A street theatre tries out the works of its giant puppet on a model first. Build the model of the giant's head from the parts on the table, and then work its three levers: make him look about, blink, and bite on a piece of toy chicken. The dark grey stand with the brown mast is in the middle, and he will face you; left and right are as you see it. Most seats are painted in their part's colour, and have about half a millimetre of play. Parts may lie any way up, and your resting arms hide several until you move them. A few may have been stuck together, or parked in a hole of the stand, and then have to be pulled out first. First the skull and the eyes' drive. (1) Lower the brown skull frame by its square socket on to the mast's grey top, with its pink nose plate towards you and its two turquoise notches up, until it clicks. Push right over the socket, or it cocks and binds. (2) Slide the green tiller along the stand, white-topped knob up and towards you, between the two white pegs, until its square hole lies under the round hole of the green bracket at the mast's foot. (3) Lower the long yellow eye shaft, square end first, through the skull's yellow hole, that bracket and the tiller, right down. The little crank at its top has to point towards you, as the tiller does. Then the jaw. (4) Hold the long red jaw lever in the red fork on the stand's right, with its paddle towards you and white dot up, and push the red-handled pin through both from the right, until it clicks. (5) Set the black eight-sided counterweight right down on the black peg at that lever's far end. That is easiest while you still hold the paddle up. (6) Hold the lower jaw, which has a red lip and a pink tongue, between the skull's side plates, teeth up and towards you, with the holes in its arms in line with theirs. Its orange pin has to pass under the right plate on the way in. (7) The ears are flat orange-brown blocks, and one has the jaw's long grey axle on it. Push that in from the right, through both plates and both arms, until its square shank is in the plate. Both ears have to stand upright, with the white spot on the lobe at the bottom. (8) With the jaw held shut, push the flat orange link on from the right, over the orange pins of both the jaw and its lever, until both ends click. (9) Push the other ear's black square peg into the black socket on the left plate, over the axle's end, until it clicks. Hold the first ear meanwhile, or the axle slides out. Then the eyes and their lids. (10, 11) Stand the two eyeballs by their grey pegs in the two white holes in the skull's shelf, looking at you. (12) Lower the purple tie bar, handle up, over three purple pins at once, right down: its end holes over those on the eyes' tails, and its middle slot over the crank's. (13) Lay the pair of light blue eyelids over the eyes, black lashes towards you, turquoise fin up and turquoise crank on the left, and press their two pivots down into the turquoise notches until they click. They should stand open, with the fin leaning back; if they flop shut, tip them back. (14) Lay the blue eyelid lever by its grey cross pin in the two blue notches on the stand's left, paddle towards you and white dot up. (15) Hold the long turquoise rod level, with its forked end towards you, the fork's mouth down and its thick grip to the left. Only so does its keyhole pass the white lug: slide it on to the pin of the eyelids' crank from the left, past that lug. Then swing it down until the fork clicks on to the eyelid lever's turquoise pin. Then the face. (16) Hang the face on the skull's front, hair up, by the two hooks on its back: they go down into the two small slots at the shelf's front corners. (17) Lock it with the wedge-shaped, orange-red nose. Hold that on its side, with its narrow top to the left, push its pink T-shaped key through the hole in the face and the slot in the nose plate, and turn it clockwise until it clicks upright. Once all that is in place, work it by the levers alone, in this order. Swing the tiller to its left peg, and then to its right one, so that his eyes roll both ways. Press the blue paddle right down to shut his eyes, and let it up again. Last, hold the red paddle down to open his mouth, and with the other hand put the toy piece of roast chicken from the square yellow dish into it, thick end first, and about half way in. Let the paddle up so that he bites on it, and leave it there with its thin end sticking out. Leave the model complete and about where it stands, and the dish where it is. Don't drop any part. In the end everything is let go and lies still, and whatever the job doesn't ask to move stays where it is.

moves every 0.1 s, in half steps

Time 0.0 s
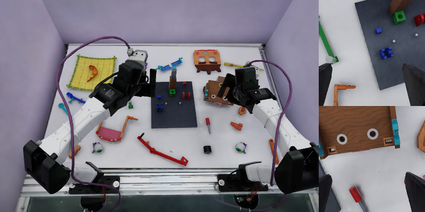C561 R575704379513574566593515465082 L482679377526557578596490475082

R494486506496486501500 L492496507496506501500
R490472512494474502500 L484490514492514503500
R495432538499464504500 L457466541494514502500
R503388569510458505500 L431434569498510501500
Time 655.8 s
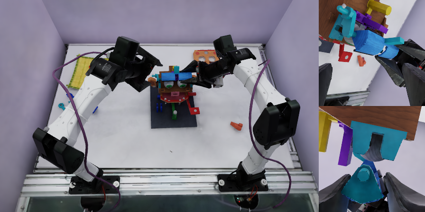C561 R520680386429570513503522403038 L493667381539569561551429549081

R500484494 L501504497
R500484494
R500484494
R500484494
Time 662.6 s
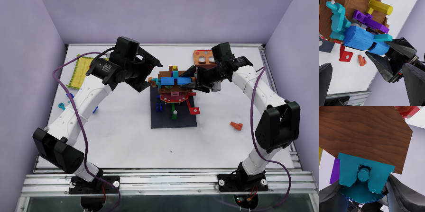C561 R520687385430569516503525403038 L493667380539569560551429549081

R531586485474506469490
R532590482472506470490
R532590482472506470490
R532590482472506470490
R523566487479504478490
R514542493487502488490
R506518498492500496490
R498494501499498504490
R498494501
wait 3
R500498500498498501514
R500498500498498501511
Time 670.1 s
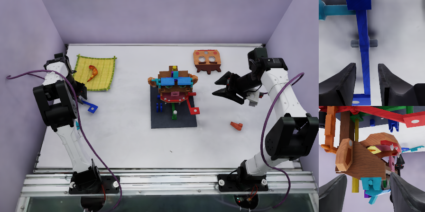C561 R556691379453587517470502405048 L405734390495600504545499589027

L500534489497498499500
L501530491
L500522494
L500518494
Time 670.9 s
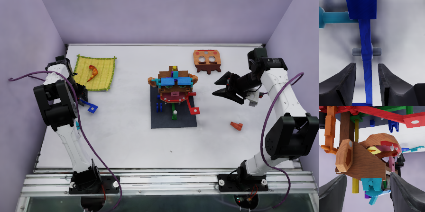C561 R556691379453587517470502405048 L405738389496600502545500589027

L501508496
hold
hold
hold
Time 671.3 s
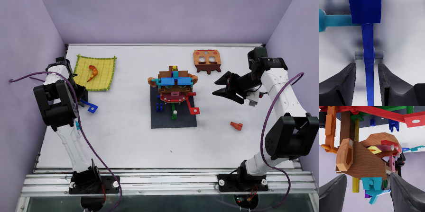C561 R556691379453587517470502405048 L405738389496600503545500589027

hold
hold
L500498500500500500474
L500498500500500500474
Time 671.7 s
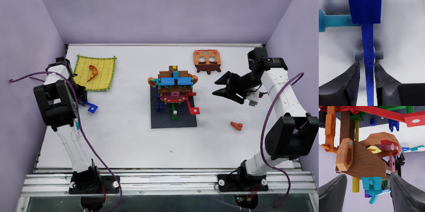C561 R556691379453587517470502405048 L405738389496600503545500589013

L500498500500500500483
L502498499500500500494
L502498499500500500493
L502498499500500500493
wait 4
R492494496510480492485 L500498500
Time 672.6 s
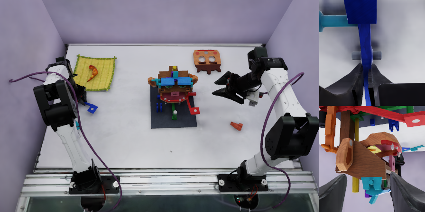C561 R556691379453587517470502405046 L405739389496600503545500589008

R485490493519460482485 L499500498
R468474494533436473489
R453464493543420465500
R446458492550408461500
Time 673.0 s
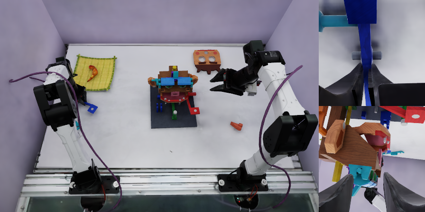C561 R550685380455587518497519402033 L405739389496600503545500589008

R448458491553404460500
R453462487555404457500
R457466486554404455500
R460468483555404453500
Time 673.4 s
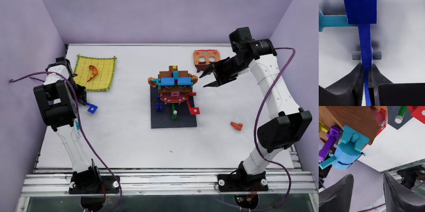C561 R541677379458588522539539417033 L405739389496600503545499589008

R460466483555404453500
R466468482557404452500
R469466484557404452500
R471466483562404452500
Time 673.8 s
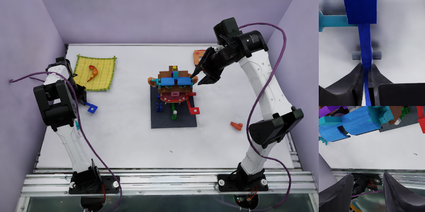C561 R530668376461587529580548464033 L405739389496600503545499589008

R469464486563406452500
R467464491568408452500
R464460500570408453500
R455462516577412453500
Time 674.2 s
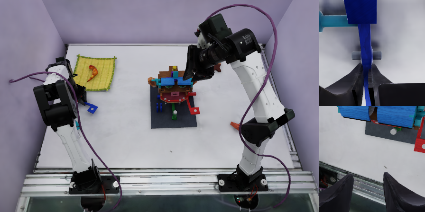C561 R522661372459583537591536519033 L405739389496600503545499589008

R446464528582414456500
R429480538584418455500 L503500490497500499493
R413486553590418459500 L505500483495500498493
R394506561590420461500 L506478487495502498493
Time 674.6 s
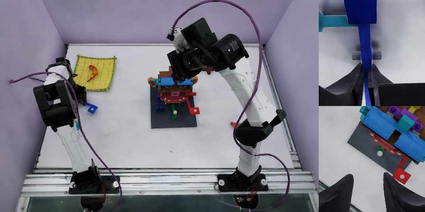C561 R511660372456578544576507565033 L405739389496600503545499589008

R384528563590422459500 L506456494497502497493
R382526549595424462500 L522434490499510492493
R379510537599424469500 L537412491504518488493
R385498518603426474500 L570390488515530482493
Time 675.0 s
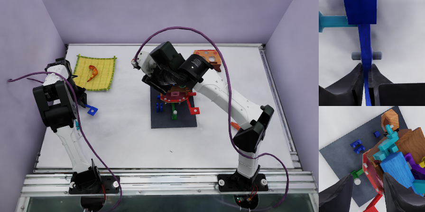C561 R494676373454576546538470587033 L407735384499600497546503589008

R389490506605428479500 L602374482522542477493
R400490487608430480500 L634380475523550475493
R404490475608432480500 L662400461517556471493
R422502454603436480500 L674428452512556468493
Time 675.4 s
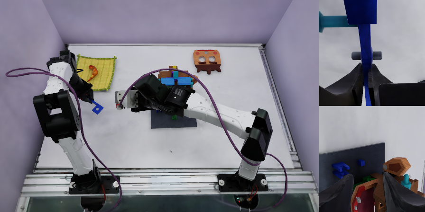C561 R481687367447568550499440580033 L420719381506600507561491579008

R437510436598440482500 L673444450507554466493
R463514426590446485500 L670452447507554468493
R477506425583452487500 L668454448507552468493
R489484446567466497500 L657460446506550470493
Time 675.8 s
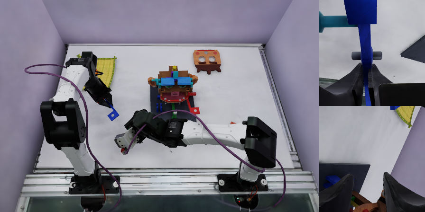C561 R475703351439561551458421544033 L447712371521598504579481559008

R495468463554476504500 L644462444504546471493
R499452490539490514500 L609470454504536475493
R501446504527500516500 L585474463503528480493
R501446510519504519500 L552480479503518484493
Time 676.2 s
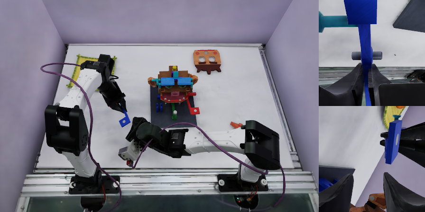C561 R474704347435555552452417528033 L461709364529596500585474546008

R503452509515506518500 L535482492504512488493
R505456507512506517500 L526486497503508490493
R508460506512506515500 L523486498503508490493
R508466506508506512500 L523486498503508490493
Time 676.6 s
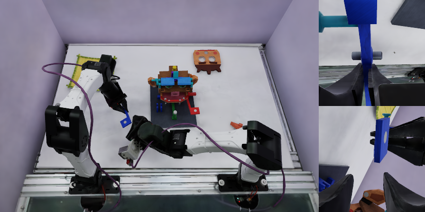C561 R474700347433551555455414525033 L462709363530595500585473545008

R503474503506504511500 L523486498503508490493
R499488503504502505500 L521486499504508492493
L513488502504506494493
R499508498 L508490504
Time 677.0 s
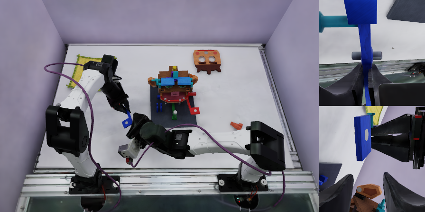C561 R474697348432546557459412523033 L465708362533594499586470542008

R499510498 L502492506
R499510498 L500494506
R500508500 L500496506
R500508500 L498496507
R499508498 L500496506
R499508498 L500496506
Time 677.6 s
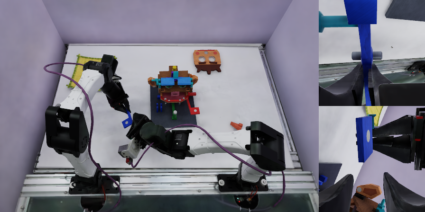C561 R474697348432546557459412523033 L465708362533594500586470541008

R499508498 L499496504
R500508500
R500508500
R499508498
R500508500
R500508500
R500508500
R499506498
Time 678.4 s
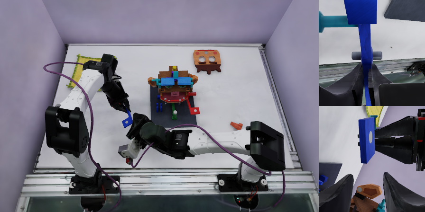C561 R474697348432546557459412523033 L465707363534594500586469541008

R500506500
hold
hold
hold
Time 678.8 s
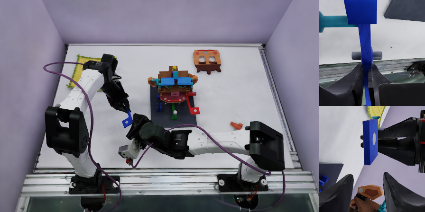C561 R474698348432547557458412523033 L465707363534594500586469541008

hold
R486504509503500501500
R474508516505500502500
R471506515506500504500
R467494516505500509500
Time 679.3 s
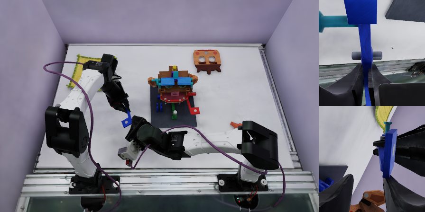C561 R473703348434550556454414523033 L465707363533594501586470540008

R467474520505500513500
R469470520505500513500 L504498501
R466472523505500513500 L508498499498498494493
R467472520505500513500 L510496499497496492493
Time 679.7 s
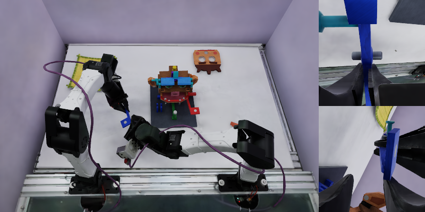C561 R472704350435550557454414522033 L464708363530595501588471539008

R462472520503500514500 L510496499495496493493
R462474518503498514500 L511496496495498493493
R459476517503498514500 L514496491494498494493
R461476516503496514500 L516494490493498492493
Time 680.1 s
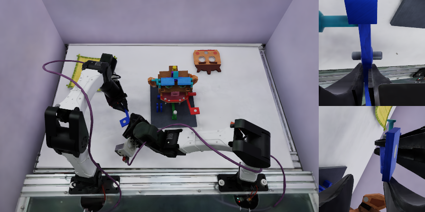C561 R471705352436550559454414523033 L462708364529596504588472538008

R462474512503496514500 L517494489492496490493
R465472508503496514500 L519494489492496490493
R465472504503494514500 L521492488492496488493
R467470503501494515500 L523492487492496488493
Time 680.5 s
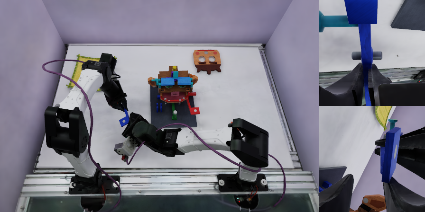C561 R470706353437550560454414523033 L462709365528596504588472538008

R467470503501494515500 L523492487492496488493
R467470503501494515500 L523492487492496488493
R467470503501494515500 L522492486492496488493
R467470503501494515500 L522492486492496488493
R467470503501494515500 L522492486492496488493
R467470503501494515500 L522492486492496488493
R467470503501494515500 L522492486490496489493
R467470503501494515500 L522492486490496489493
R467470503503494514500 L522492486490496489493
R467470503501494515500 L523492487492496488493
R467470503501494515500 L523492487492496488493
R467470503501494515500 L523492487492496488493
R467470503501494515500 L522492486492496488493
R467470503501494515500 L522492486492496488493
R467470503501494515500 L522492486492496488493
R467470503501494515500 L522492486490496489493
R467470503501494515500 L522492486490496489493
R490478495501498508500 L522492486490496489493
R507484489501500502500 L523492487492496488493
R520490484499502498500 L523492487492496488493
R523490487 L523492487492498488493
R529484475 L519494487492498490493
R534478464 L511496490494500496493
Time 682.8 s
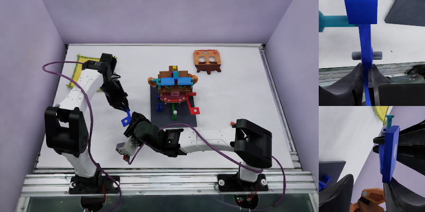C561 R473704353438549561454414522033 L465707364533594502586469541008

R535476460498498501500 L506500494
R532476459
R521484471 L489506510506502504493
R512486481 L483510517507502508493
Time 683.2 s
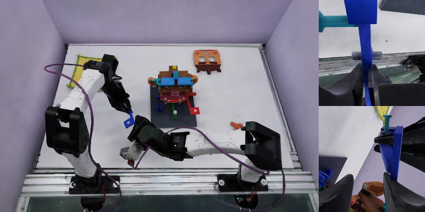C561 R477702348438550560452415521033 L467706361537593497584468543008

R509486488496500506500 L482512515508502510493
R507486491496500506500 L482512515508502510493
R506484492496500508500 L483512512507502508493
R506480492496502508500 L484510510505502509493
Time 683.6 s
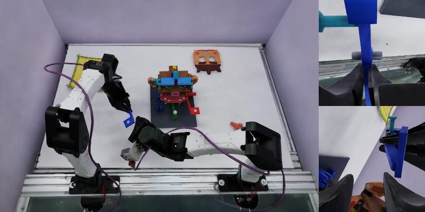C561 R477703348438551559451416522033 L467706362536593500585468542008

R504478494499502509500 L489510504502502506493
R503482497498502507500 L490508501
R502490499 L493506498
L497504497
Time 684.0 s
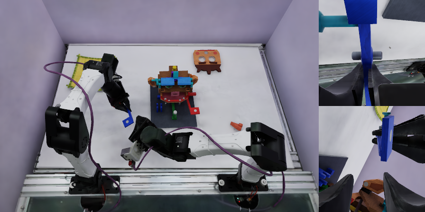C561 R477700347436550559455414523033 L466707363534594501586469541008

R501504502 L497504497
R499504503 L499504496
R499502503 L501504496
R499504503 L501504496
L501504496
L501502496
L502502495
L501502496
L501502496
L501502496
L501502496
L501502497
L501502496
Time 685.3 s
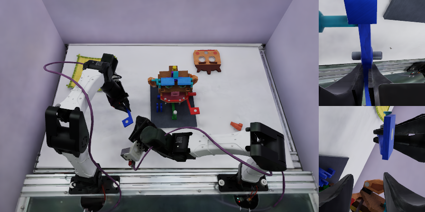C561 R477700347436550559454414523033 L465707363533594501586469541008

L501502497
L501500497
R501496502
R501496502
R491486503502496506500
R480476505503492509500
R475470507502492512500
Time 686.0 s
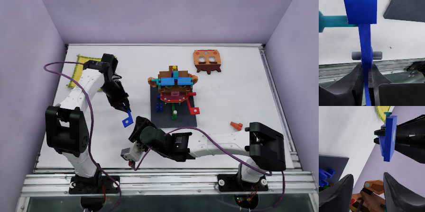C561 R477701347436550559454414523033 L465707363534594500586469541008

R469466509503490514500
R474468509503492514500
R475470507502494512500
R480472503502494512500
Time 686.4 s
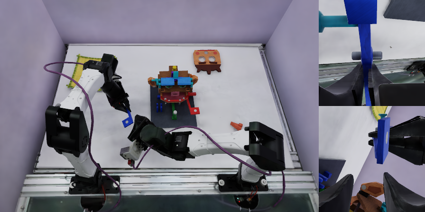C561 R476700347435549558455413522033 L465707363534594500586469541008

R480474503501494510500
R482476502501494510500
R482476502501494510500
R485478501501496508500
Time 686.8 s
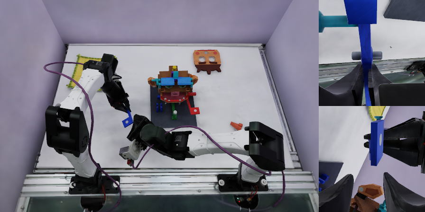C561 R475698347433547557457412521033 L465707363534594500586469541008

R490484501500498506500
R494492500
hold
hold
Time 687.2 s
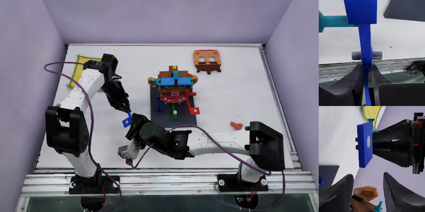C561 R473697348431545557459411521033 L465707363534594500586469541008

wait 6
R491508510
R481514519497500499500
R481516519
R483516517
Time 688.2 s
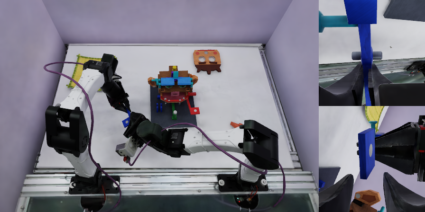C561 R471699350432547557458412522033 L465707363534594500586469541008

R483512511
R483504506
R482502509
R486502507
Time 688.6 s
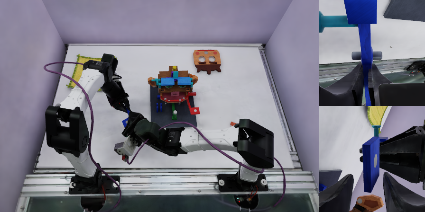C561 R470701352432547557457412523033 L465707363534594500586469541008

R484502508
R484504508
R484504510
R484504510
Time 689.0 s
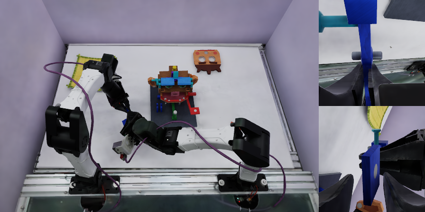C561 R468702353432547556458412523033 L465707363534594500586469541008

R487500507
R492498501
R495496498
R496494499
R495494498
R497496499
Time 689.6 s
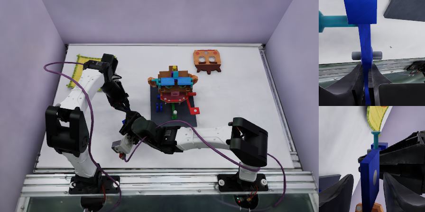C561 R467703354432547556458412522033 L465707363534594500586469541008

R497496499
R497496499
hold
R500500500500500500466
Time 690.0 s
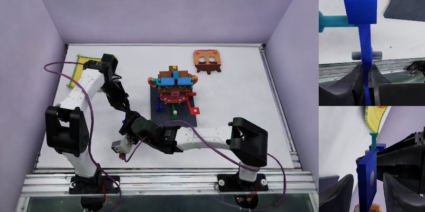C561 R466702354431546556458412522028 L465707363534594500586469541008

R502500499500500500466
R502500499500500500478
R502500499502500499486
R502500499502500499486
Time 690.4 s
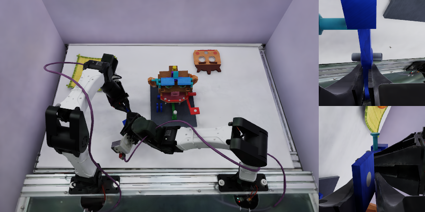C561 R466702354431546556458412522014 L465707363534594500586469541008

R502500499500500500486
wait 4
L500500500503502501514
L500500500503502501512
L500500500503502501511
hold
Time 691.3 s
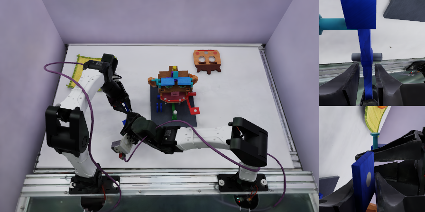C561 R466702354431546556458412522015 L465707363534594500586469541019

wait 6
L494490494498500501500
L490478489496500499500
L485464486
L483448489
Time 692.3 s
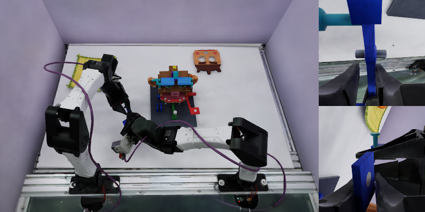C561 R466702354431546556458412522015 L465707361533594498587471541019

L479432501501496497500
L480426509505496496500
L485442505
L493460498
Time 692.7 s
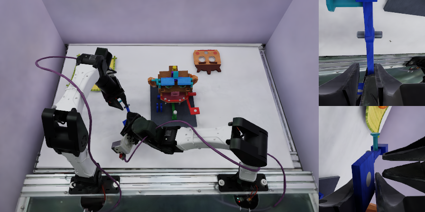C561 R466702354431546556458412522015 L462700363533594501586469541019

L497476492
L500480494
L501480497
L502480499
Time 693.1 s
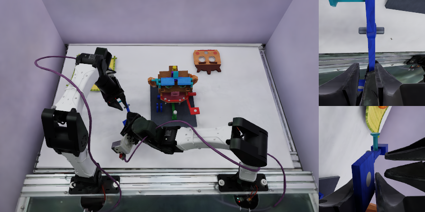C561 R466702354431546556458412522015 L462699362533594499586470541019

L501482502
L501486502
L502492499
L502496499
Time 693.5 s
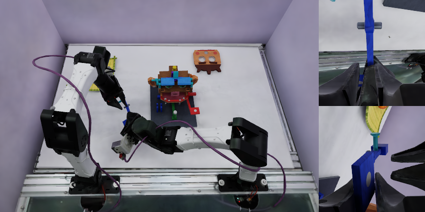C561 R466702354431546556458412522015 L461697362534594500585469542019

hold
hold
hold
hold
R510498509504510511490
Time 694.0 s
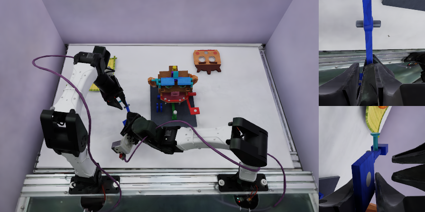C561 R466702354431546556458412522015 L462697362535594500585469542019

R519498519506520523490
R533506522507530531490
R542510523505534537490
R548512521503538539490
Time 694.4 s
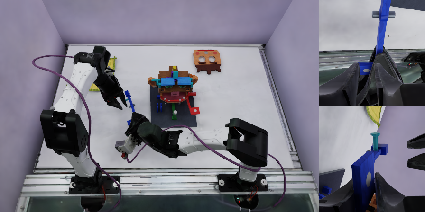C561 R472706356433539564468408522015 L462697362535594500585469542019

R555516516502538540490
R560520513502538540490
R565524511501536538490
R566526506502532535490
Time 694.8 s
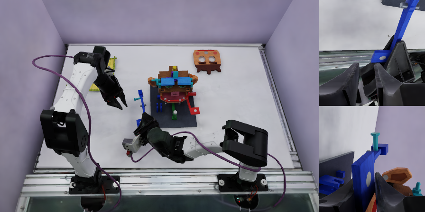C561 R482710358440529574484404524015 L462697362535594500585469542019

R560528502501530532490
R549526500499522528490
R538528499499516522490
R532530512497510514490
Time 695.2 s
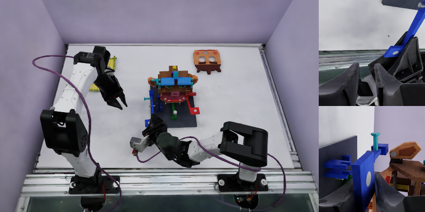C561 R490712358444522580496403524015 L462697362535594500585469542019

R528532524496506508490
R524532532497506503490
R520532531
R513534523
